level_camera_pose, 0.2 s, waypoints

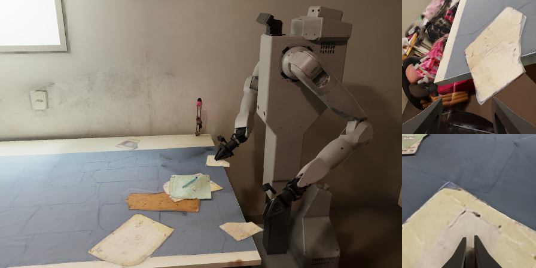R 94 869 1950, -74 52 -42, -49 1 87, 8. L 278 833 1279, -74 34 -58, -20 71 68, 50. Base. Head 0 60. Camera 884, 0 34 94, 100 0 0
R524717738426552458451501587008 L569708570426534442480571568050 B500500500 E500500

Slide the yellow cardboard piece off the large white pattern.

R526719740427555460453501588008 L569708570426535442480571568050
